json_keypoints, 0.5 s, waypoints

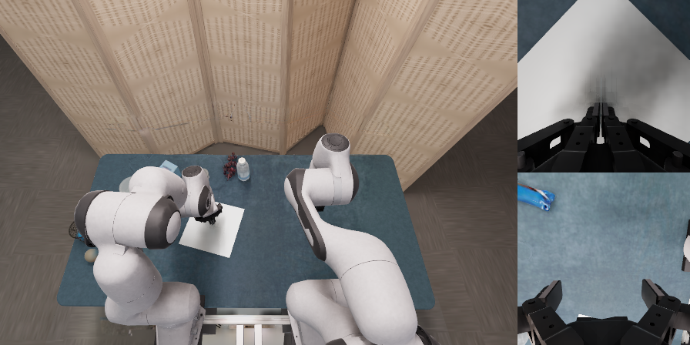R 335 -244 319, 1 -2 -100, -100 -2 -1, 85. L 358 153 34, -20 -10 -98, -46 89 1, 2. Camera -89 -34 1222, 50 -2 -87, -2 -100 1
{"right": {"points": [333.8, -242.1, 439.2, 387.8, -243.2, 319.9, 282.9, -245.6, 318.6]}, "left": {"points": [382.0, 164.5, 150.8, 353.2, 162.7, 33.8, 363.5, 143.0, 33.6]}}

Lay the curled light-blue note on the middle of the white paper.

{"left": {"points": [380.8, 164.9, 146.4, 350.2, 168.9, 29.1, 366.6, 137.7, 29.1]}}
